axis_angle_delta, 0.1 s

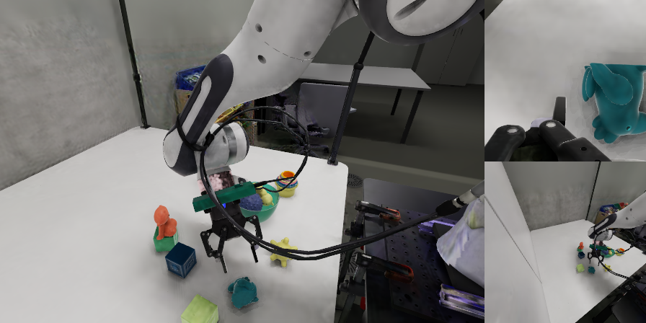R 462 134 76, -50 45 -74, 80 57 -19, 70. Camera 318 479 571, 33 -80 -50, -93 -38 0

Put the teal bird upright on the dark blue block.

position: 0.2 0.4 -1.4; rotation: 0.61 -0.19 -0.77 1.3; gripper: 7.1
